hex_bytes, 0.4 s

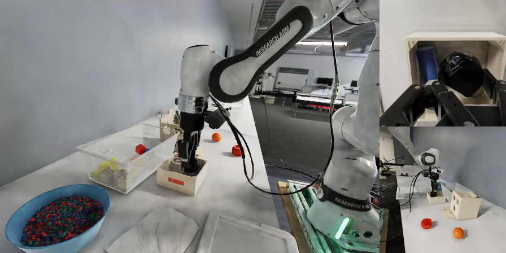R 20 282 541, 1 100 1, -37 2 -93, 50. Camera 362, 2 29 96, 100 -8 0

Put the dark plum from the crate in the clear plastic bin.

52E81B4E6800800800E35
